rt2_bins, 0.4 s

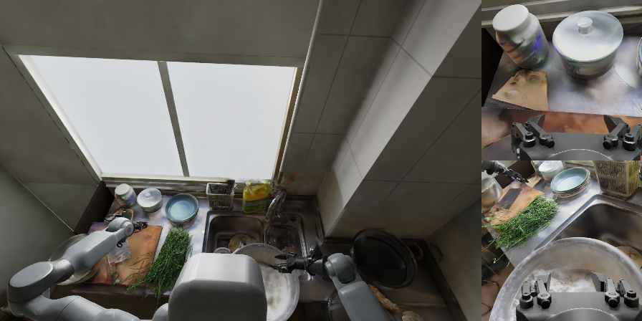R 330 -234 465, 27 70 -66, 73 -59 -34, 61. L 555 495 331, 55 18 -81, 8 -98 -16, 89. Camera -58 -62 1542, 68 0 -73, 3 -100 3

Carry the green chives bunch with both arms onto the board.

0 121 222 112 139 160 118 84 90 86 139 130 132 123 0
